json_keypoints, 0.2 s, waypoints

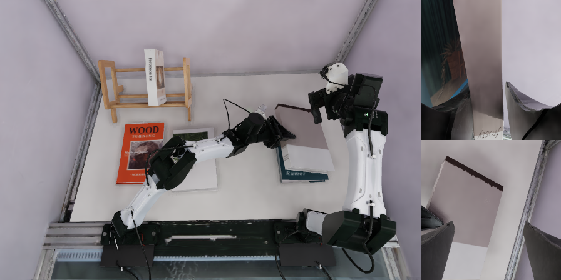R 343 -363 302, 81 8 -59, 28 -92 27, 81. L 322 -277 125, 33 -89 -32, 1 -33 94, 31. Camera -139 -19 965, 48 3 -88, 0 -100 -4
{"right": {"points": [246.3, -372.5, 372.1, 328.8, -316.8, 288.3, 357.3, -409.7, 315.2]}, "left": {"points": [282.5, -170.5, 163.5, 322.4, -285.7, 149.5, 321.9, -268.7, 101.3]}}

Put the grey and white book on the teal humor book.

{"right": {"points": [246.3, -372.4, 372.0, 328.8, -316.7, 288.2, 357.2, -409.6, 315.0]}, "left": {"points": [281.2, -178.3, 164.4, 321.8, -289.6, 139.8, 321.2, -278.7, 110.0]}}
